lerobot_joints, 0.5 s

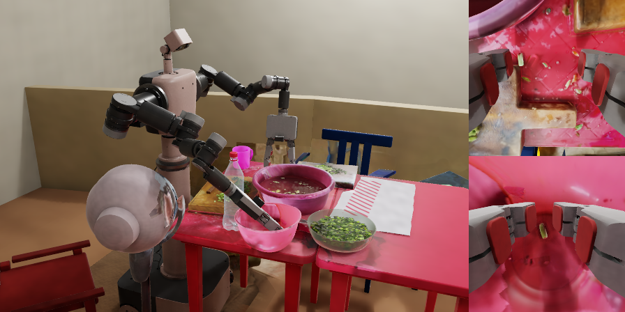R joints -25 101 -35 61 -11 -91 104, 627 -366 41, 54 45 -71, 64 -77 0, 30. L joints -154 -100 136 -56 -47 98 42, 486 172 61, 2 -23 -97, -100 2 -3, 106. Camera 957 -1736 844, -32 88 -34, 94 35 0
{"right_j1.pos": -24.5, "right_j2.pos": 100.7, "right_j3.pos": -34.5, "right_j4.pos": 61.0, "right_j5.pos": -10.6, "right_j6.pos": -90.9, "right_j7.pos": 104.2, "right_grip.pos": 28, "left_j1.pos": -153.6, "left_j2.pos": -99.9, "left_j3.pos": 135.6, "left_j4.pos": -55.9, "left_j5.pos": -46.8, "left_j6.pos": 97.8, "left_j7.pos": 42.1, "left_grip.pos": 100}

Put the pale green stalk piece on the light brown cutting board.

{"right_j1.pos": -23.6, "right_j2.pos": 100.9, "right_j3.pos": -34.4, "right_j4.pos": 62.9, "right_j5.pos": -11.4, "right_j6.pos": -93.1, "right_j7.pos": 104.2, "right_grip.pos": 28, "left_j1.pos": -153.4, "left_j2.pos": -99.9, "left_j3.pos": 135.4, "left_j4.pos": -56.1, "left_j5.pos": -47.1, "left_j6.pos": 98.2, "left_j7.pos": 42.1, "left_grip.pos": 100}
